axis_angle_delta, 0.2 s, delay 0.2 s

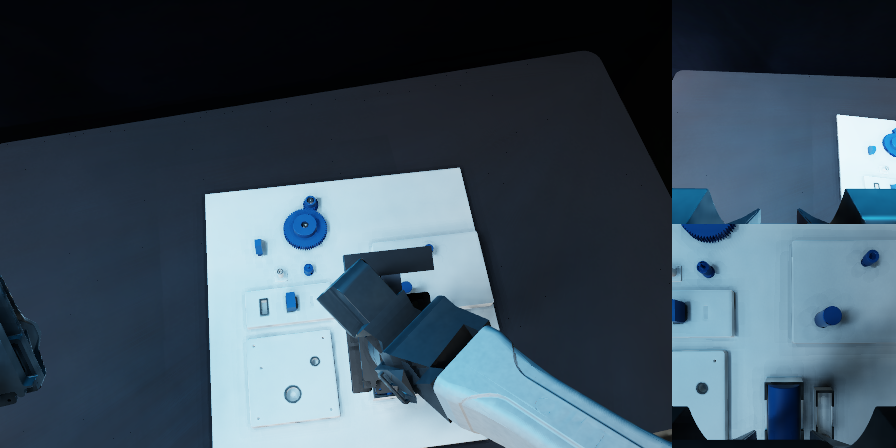R 266 -97 60, 33 -4 -94, -11 -99 0, 46. L 340 247 251, 77 1 -63, 1 -100 -1, 31. Camera 152 -4 769, 41 -10 -91, -23 -97 0

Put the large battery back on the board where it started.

right position: 0.9 0.0 -1.1; rotation: -0.29 -0.50 -0.81 1.2; gripper: 4.6
left position: 0.0 0.0 0.0; gripper: 3.1
